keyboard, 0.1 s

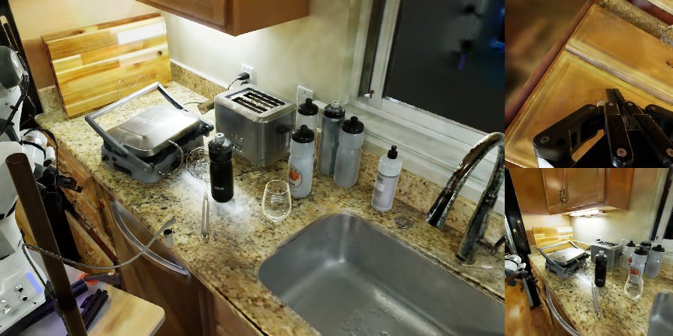R -661 976 1264, 51 78 36, -82 32 47, 0. Camera 830, 0 57 82, 100 0 0

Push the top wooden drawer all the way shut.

> d3 w3
